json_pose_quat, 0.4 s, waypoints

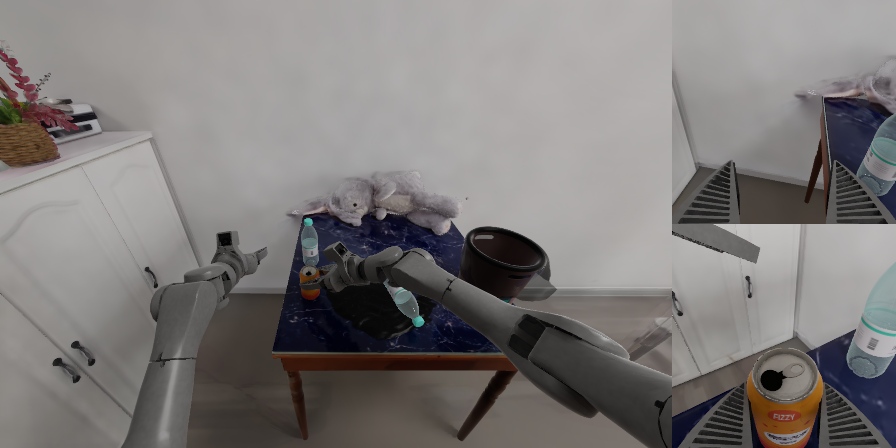R 652 115 88, 44 68 -58, 84 -54 1, 68. L 685 314 171, 88 9 -46, 14 -99 9, 92. Base. Camera 48 28 696, 84 0 -54, 0 -100 0
{"right": {"position": [0.652, 0.115, 0.088], "rotation": [0.218, -0.779, -0.429, -0.402], "gripper": 0.068}, "left": {"position": [0.685, 0.314, 0.171], "rotation": [0.001, -0.851, -0.085, -0.518], "gripper": 0.092}, "base": [0.000, 0.000, 0.000]}

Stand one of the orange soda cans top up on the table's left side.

{"right": {"position": [0.649, 0.116, 0.084], "rotation": [0.216, -0.776, -0.436, -0.402], "gripper": 0.064}, "left": {"position": [0.684, 0.315, 0.171], "rotation": [0.002, -0.852, -0.084, -0.517], "gripper": 0.093}, "base": [0.000, 0.000, 0.001]}
